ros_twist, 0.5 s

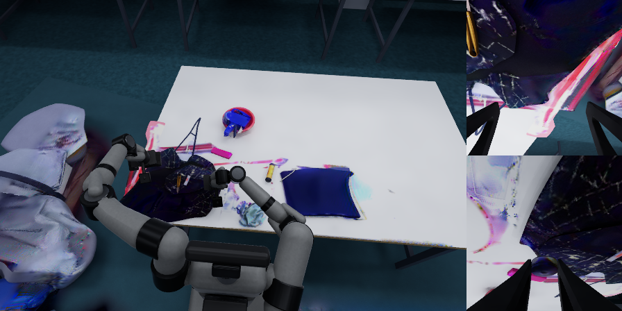R 422 100 96, 33 8 -94, -21 98 1, 26. L 454 406 160, 18 6 -98, -29 96 0, 89. Camera -138 -15 1204, 55 3 -84, 8 -100 1

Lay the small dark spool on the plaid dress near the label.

right_twist: {linear: {x: 0.038, y: 0.183, z: -0.067}, angular: {x: 0.00, y: -0.01, z: 0.02}}
right_gripper: {position: 0.015}
left_twist: {linear: {x: 0.000, y: 0.000, z: 0.000}, angular: {x: 0.00, y: 0.00, z: 0.00}}
left_gripper: {position: 0.090}
